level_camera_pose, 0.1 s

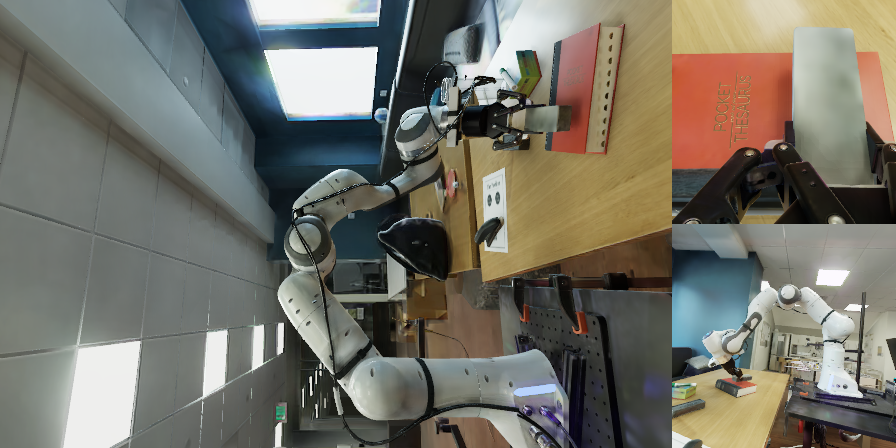R 768 408 -431, -60 73 33, 48 0 88, 50. Camera 499, 97 -5 -25, 5 100 0
R692602142440573533548500588050

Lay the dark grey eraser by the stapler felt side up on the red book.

R690608143438571533547500588011
